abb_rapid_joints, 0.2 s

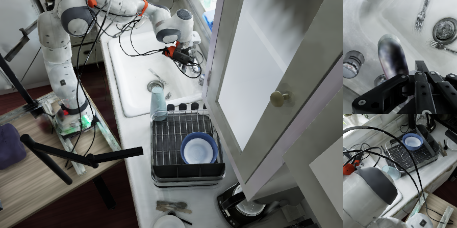R joints -9 11 -6 -119 8 131 -47, 565 -126 137, 3 9 -100, -47 88 6, 1. Camera -38 -923 1201, 30 44 -84, 82 -57 0
MoveAbsJ [-8.8,11.3,-5.7,-119.0,8.1,131.1,-46.8], vmax, fine, tool0;
g_MoveTo 0.7;

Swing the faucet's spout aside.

MoveAbsJ [-8.8,11.2,-5.6,-119.2,8.1,131.3,-46.7], vmax, fine, tool0;
g_MoveTo 0.4;
